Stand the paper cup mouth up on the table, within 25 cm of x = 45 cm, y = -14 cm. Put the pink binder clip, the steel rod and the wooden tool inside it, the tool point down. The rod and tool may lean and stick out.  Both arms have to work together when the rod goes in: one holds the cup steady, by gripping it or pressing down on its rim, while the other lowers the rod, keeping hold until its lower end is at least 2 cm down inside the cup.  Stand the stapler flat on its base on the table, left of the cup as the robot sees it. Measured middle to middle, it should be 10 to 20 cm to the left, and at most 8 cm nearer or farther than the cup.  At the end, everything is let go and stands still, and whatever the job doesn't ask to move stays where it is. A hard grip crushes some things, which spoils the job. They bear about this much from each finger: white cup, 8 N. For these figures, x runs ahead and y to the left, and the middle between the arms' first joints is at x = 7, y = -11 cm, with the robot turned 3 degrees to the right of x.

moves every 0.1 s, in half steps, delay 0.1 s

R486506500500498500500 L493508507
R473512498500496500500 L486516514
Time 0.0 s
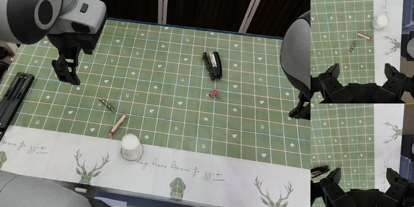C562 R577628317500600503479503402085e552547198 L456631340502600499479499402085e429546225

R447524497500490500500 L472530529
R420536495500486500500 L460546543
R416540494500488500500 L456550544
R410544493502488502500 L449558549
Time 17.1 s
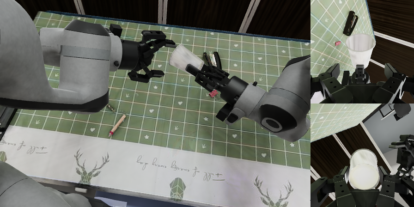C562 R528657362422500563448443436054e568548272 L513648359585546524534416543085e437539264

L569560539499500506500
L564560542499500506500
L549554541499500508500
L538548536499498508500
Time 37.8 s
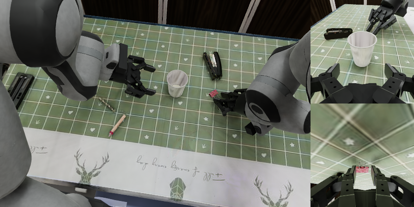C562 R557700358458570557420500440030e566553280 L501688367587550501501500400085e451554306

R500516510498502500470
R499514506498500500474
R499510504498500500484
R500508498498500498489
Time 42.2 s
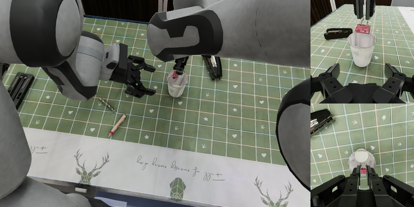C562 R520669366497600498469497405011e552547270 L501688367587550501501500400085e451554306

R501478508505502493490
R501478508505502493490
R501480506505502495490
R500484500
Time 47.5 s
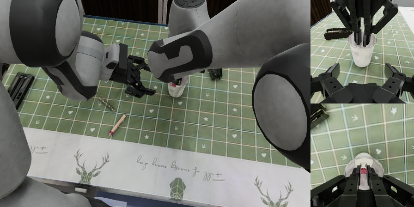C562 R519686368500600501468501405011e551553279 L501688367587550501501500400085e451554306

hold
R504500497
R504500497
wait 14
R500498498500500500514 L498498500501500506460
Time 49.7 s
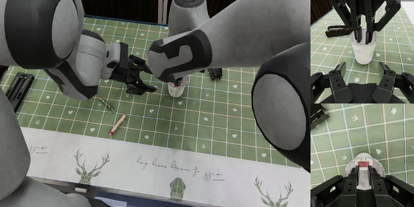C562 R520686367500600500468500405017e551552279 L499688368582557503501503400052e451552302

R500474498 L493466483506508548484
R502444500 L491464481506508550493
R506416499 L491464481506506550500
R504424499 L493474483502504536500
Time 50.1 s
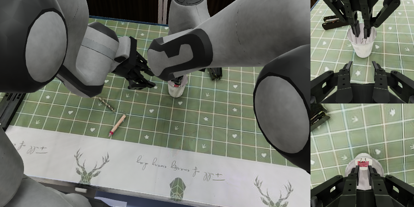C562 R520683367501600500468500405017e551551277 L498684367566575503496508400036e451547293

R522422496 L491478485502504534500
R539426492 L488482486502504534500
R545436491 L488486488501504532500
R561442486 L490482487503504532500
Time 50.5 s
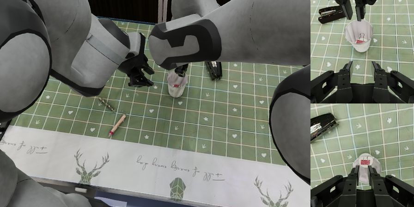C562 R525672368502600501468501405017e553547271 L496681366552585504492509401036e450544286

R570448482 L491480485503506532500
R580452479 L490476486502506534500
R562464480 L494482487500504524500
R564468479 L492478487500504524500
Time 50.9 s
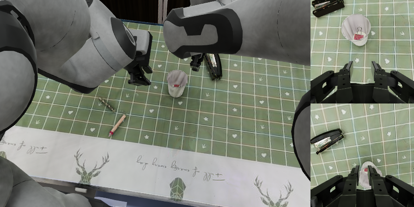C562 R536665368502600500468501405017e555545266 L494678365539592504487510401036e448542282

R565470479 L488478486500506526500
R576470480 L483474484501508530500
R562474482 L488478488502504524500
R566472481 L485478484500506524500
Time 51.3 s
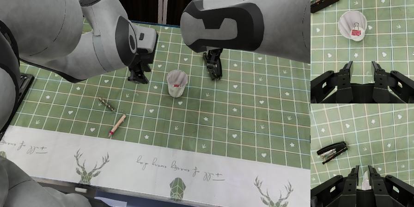C562 R547661366503600500468501405017e558543262 L493674365527596504481510402036e446541278

R568468481499500506500 L478482479500508524500
R574466480499500506500 L474482476499510529500
R558470484501500506500 L478486477498508523500
R560468484501500506500 L465488471498510523500
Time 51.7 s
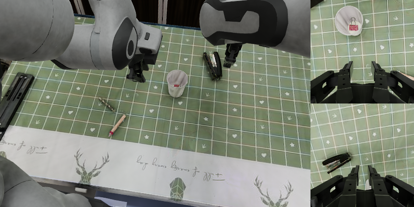C562 R558657365503600499468500405017e560542259 L490671363516598506475510404036e443540274

R562466484501500506500 L450492468498514523500
R570462482501500506500 L435494462498518523500
R556468485501500506500 L444496467497512519500
R559466488501500508500 L439498463501514518500
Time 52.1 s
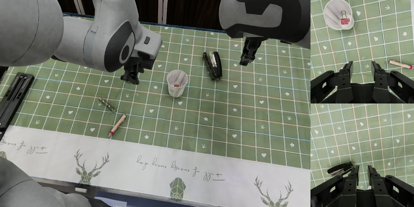C562 R569653364503600499468500405017e561541256 L485670360508600505466508406036e441539271

R563464488501500508500 L433502460505518519500
R565462491501500508500 L430504457507522519500
R562464494503500506500 L428516457512524524500
R552466498503500506500 L433528462519524529500
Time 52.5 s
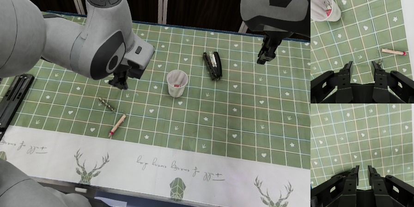C562 R580649362503600499467500405017e562541253 L476671355500600508455507411036e438539266

R528476499501498506500 L444540469524522535500
R508484501501498506500 L455550473526520536500
R496490503501498506500 L466550479525516539500
R492494503501500506500 L471548486525512541500
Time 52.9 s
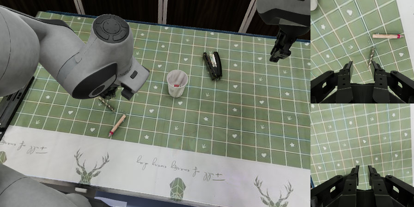C562 R585646361503600499468500405017e563540252 L468676350483596522442508419036e438538263

R492494503501500506500 L483536497517506528500
R492494503501500506500 L486534502515504528500
R492494503 L483532507513502530500
R496496503 L480528511513500532500
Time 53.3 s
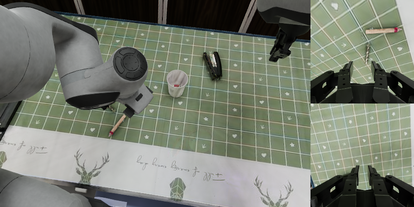C562 R584646362501600499468500405017e563540252 L466681347472591531436507423036e442539264

L484526515515500530500
L487522520515500528500
L487522522515500528500
L489520522512500524500
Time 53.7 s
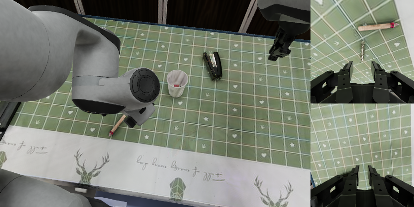C562 R583646362500600500468500405017e563540252 L463683346461584537434503425036e444539268

L493518521511500520500
L497518521511500520500
L500512522510500514500
L502510524510498511500
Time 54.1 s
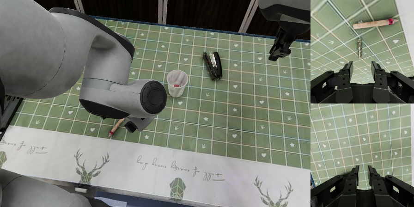C562 R584646362500600500468500405017e563540252 L462685346455580540433499426036e446540271

L502506524507498507500
L502504524507498507500
L502504524507498505500
L502504522507498505500
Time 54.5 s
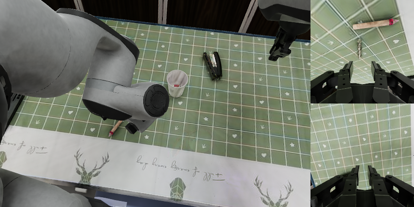C562 R584646362500600500468500405017e563540252 L462685346454578541433500426036e447540273

L503506518505498503500
L502506512
L501506508
L499502504
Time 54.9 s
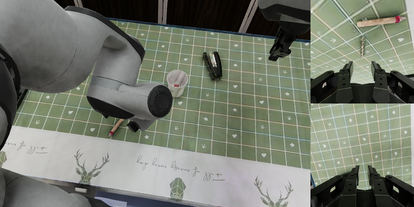C562 R584646362500600500468500405017e563540252 L463686348452577543433500425036e448540275

hold
L496498499
L498496498
L498496498
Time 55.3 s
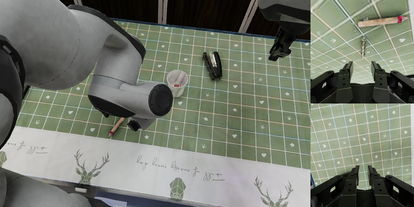C562 R584646362500600500468500405017e563540252 L463687349452577542434500425036e448541276

L499496496
L499496496
L499496496
L499496496
L497496496
L497496496
L497496496
L498496498
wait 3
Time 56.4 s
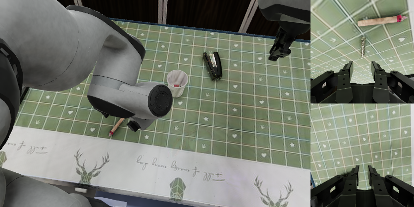C562 R584646362500600500468500405017e563540252 L462686349452577543434500425036e448541276

hold
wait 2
L500512500
L500524500
L498546500
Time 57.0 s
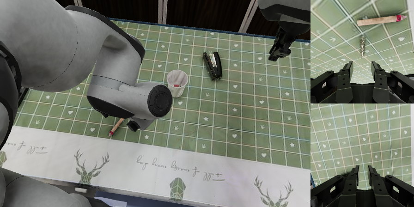C562 R584646362500600499468499405017e563540252 L462686349452576543433500425036e448541276

L498570498
L500586498
L502594500
L507584505
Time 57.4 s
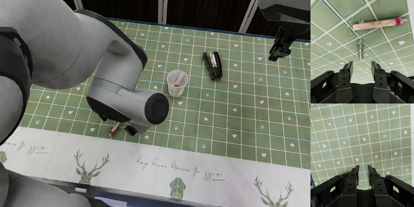C562 R584646362500600499468499405017e563540252 L461692347452576544432500427036e450542282

L510574511
R492504501503498506527 L510556514
R486508500504498510527 L509542517
R468516503506498523523 L507530515
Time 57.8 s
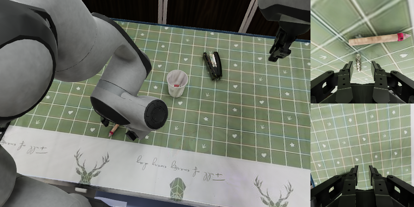C562 R583646361498600499468499405030e563540252 L461699347453577543433499426036e452545290

R456522505507496533514 L507522515
R449528508511496543500 L506518513
R445534511512496547500 L504516513
R443538513514496546500 L504516512502496502464
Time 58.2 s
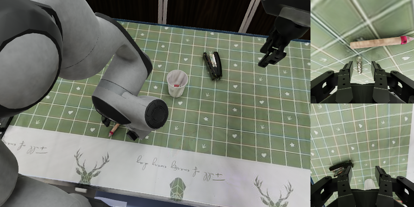C562 R574648361478598502471495404044e564540252 L461700347453577543433500426036e453546292

R444542515514496546500 L504516510502498502464
R444544517514496546500 L501502506500498502468
R444544517514496548500 L501484504500500502478
R446542515512496549500 L503454504500498498487
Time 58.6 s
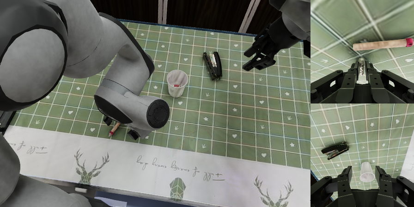C562 R564653362455589507474495404044e565541256 L462701348452577543433500425009e453547293

R445542513512494551500 L502424502497498496491
R463530510508496535500 L502426500498500498491
R463528512510496535500 L510406500496498487491
R455526511510496539500 L513396494494498477491
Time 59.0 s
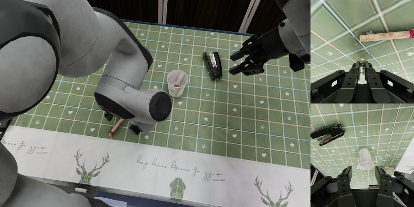C562 R557659362437577510477495403044e566543261 L463695351452577542435501424009e451545287

R463518512509496533500 L508414487492498479491
R461526512508496535500 L511406490493496471491
R456530513511498541500 L516404489490494461491
R446532515512498547500 L525398492486492454491
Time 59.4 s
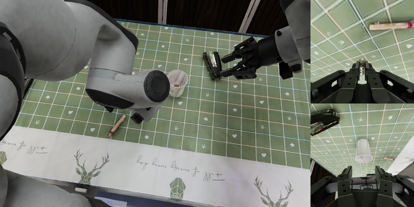C562 R550661362424564513480495402044e568546267 L467685352461585536439505421009e446541275

R442538518512496551500 L528390497487490447491
R442542518513496553500 L530386499487490447491
R441542522515496552500 L538388496489492445491
R441542524514498550500 L550402494489492445491
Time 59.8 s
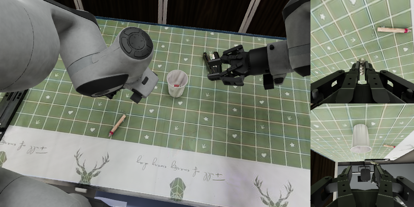C562 R540665362411542514483497402044e571551275 L471672355479595525450511414009e440539263

R441542526514498548500 L558416497487492445491
R442542528511500541500 L571440501483492448491
R440542528509500533500 L583458511481492448491
R442540530506500521500 L592472519479490449491
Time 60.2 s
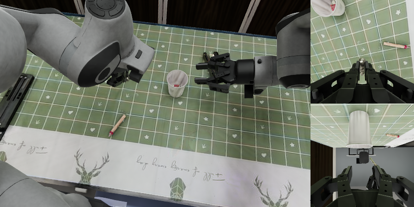C562 R531671363404523516484499401044e574558285 L479663356503599517460517410009e434538259

R444536527504500513500 L598482529478490451491
R456528526503500508500 L601490534476490451491
R467522524 L602494540474490454491
R481518521 L598492543474490456491
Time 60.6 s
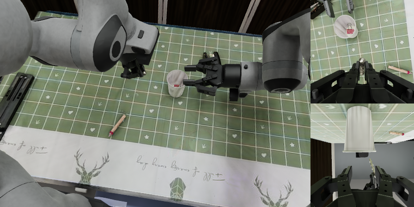C562 R524674364403517515485499401044e575562290 L492661359526596505472513405009e435539266

R491516518 L590488542477492459491
R495516517 L575484536484496466491
R496516515 L564482532487496470491
R496516515 L555480525490498473491
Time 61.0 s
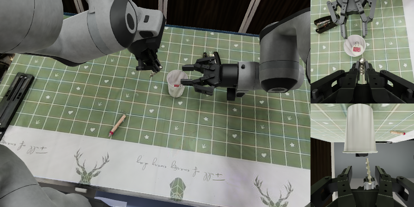C562 R523674365403517515485500401044e575563291 L503661364541591496480505402009e442540274

R496516515 L548478522492498475491
R496516513 L542478520494500477491
R495514509 L537478516497500480491
R497508507 L530480511497502482491
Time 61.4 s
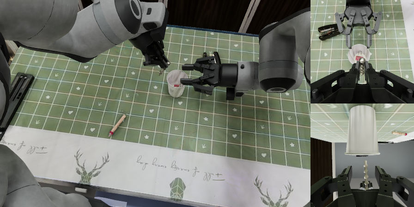C562 R523676366403517516484500401044e575564292 L508661366548587492483501401009e446541278

R498504502 L530480509499502484491
L530480509499500482491
R502496500 L530478511499500482491
R502496500 L526480510499502484491
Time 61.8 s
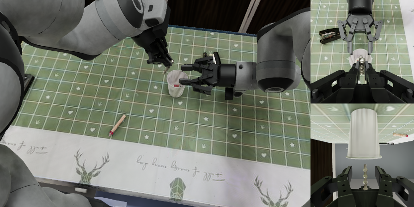C562 R522677367403517516484500401044e575565293 L511660367552585491485498401009e447541280

R502496498 L520480509502502486491
R502496498 L515480506502502488491
R502496498 L513480504504502489491
R502496498 L511480502504504489491
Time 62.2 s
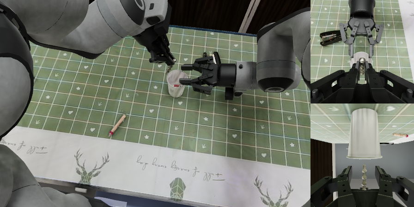C562 R522676367403517516484500401044e575565293 L512660368553584490485497401009e449542281

R502496498 L511480502504504489491
R502496498 L508482501505504491491
R502496498 L504486499503502493491
R502496498 L502490498
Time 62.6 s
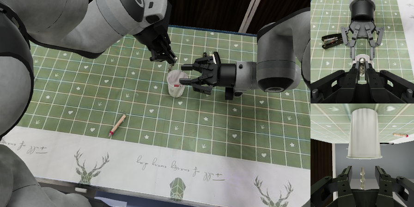C562 R522676367403517516484500401044e575565293 L513659369556583490484499401009e448542281

R502496498 L501492496
R502498498 L499494496
L499494496
R501500496 L499496494
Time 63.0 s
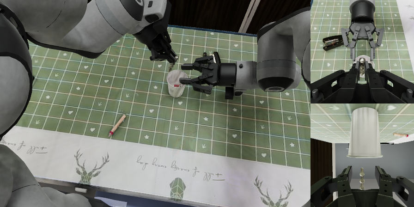C562 R522676367403517516484500401044e575565292 L514658369557582490483500401009e448542281

R501500496 L499500494
L497502494
L497504494
L497504494
